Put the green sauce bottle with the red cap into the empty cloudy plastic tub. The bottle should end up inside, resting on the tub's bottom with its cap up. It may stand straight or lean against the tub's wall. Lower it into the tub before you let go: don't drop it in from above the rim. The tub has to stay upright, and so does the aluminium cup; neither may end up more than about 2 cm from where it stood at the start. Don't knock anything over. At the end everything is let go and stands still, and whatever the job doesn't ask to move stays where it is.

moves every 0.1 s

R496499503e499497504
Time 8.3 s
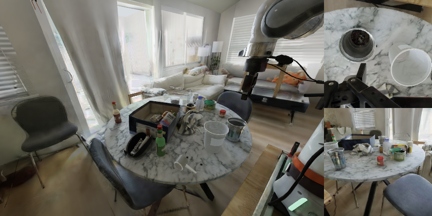C526 R591554373495600492432491428088e643471270

R484497510501501498500e494490516
R463495521503502496500e486479533
R436494531504503494500e474468554
R406496536505503493500e458460573
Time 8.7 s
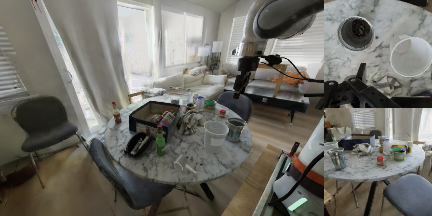C526 R581553377498600497431496428088e641468276

R378504533504502493500e439458587
R355515522503501494500e421462594
R389516514501501496500e433474573
R381525500500501497500e425483568
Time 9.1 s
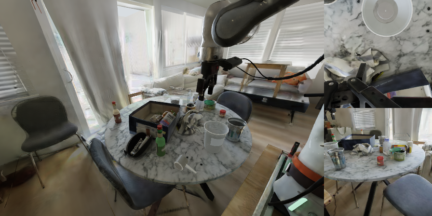C526 R545556381503600503431504428088e626459296

R374532485499501500500e420493561
R402523486e438498545
R396530471498500501500e434504541
R399532462497500502500e435509535
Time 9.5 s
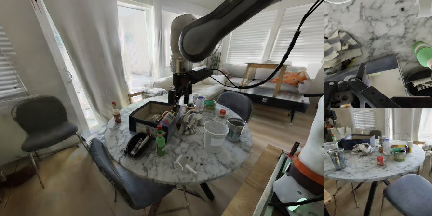C526 R514565373502600503432503427088e608457309

R404532456497501503500e438511529
R425526463497501502500e450511523
R454516480497501501500e467508515
R476506496
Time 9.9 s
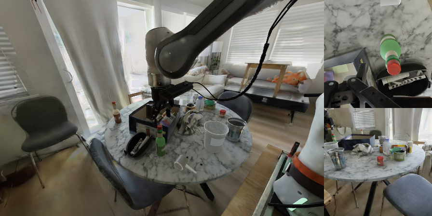C526 R495574361501600501433501426088e595460315

R488498505
R492495505
R494495503
R495496501
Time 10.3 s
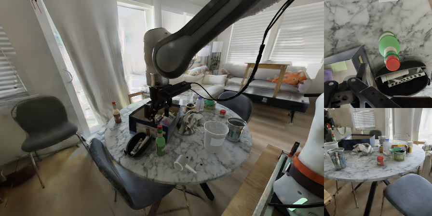C526 R493574362500600500432500426088e593460316

R496497501
R498499500
hold
hold
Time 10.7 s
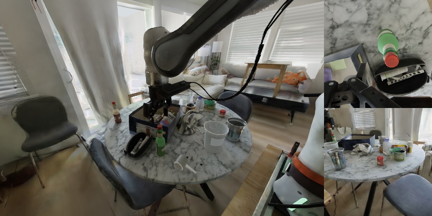C526 R492573362500600500432499427088e593460316

hold
hold
hold
hold
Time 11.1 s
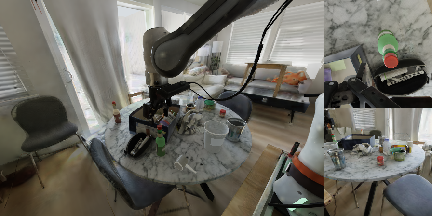C526 R492573362500600499432500427088e593460316

R501506501
R501514503
R501523503
R500527504
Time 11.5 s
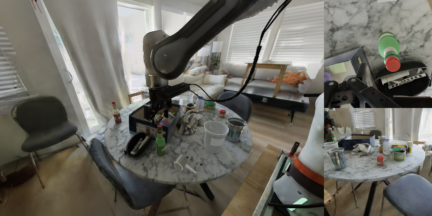C526 R493576362501600498432500427088e591461317

R499528504
R499525504
R500521504502500502500
R501515503503500502500
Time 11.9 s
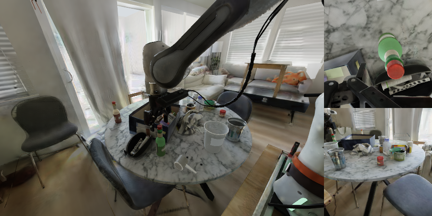C526 R492583363502600497431499427088e588462320

R502512503503500502500
R502511502503499502500
R502511502503499502500
R503512503503499502500
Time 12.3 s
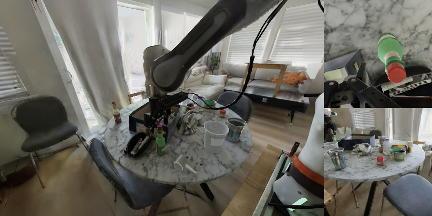C526 R492586363501600497431499428088e587463320

R503512503503499502500
R503510503503499502460
R503507503503499501460
R503504502503499501460
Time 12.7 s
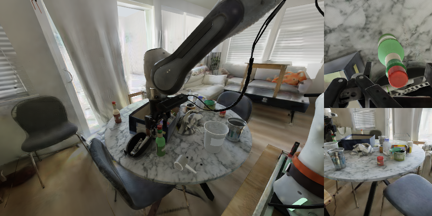C526 R492588363501600497431499428070e586463321

R502503503503499502460
R502502503503499502460
R502503503503499502460
R504502502503499501460
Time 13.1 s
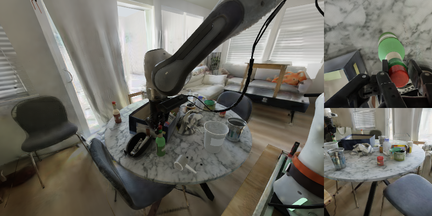C526 R492588364500600499431499427031e586463321

R504501501502500500467
R504500500501500500472
R504500499500500500472
R504500499500500500472
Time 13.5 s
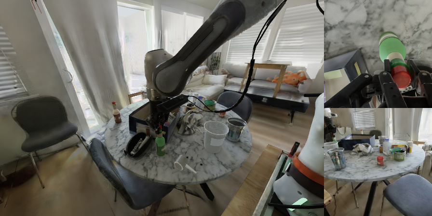C526 R492588364500600500432500427028e586463321

R503500499
R503500499
R503500499
R502500499
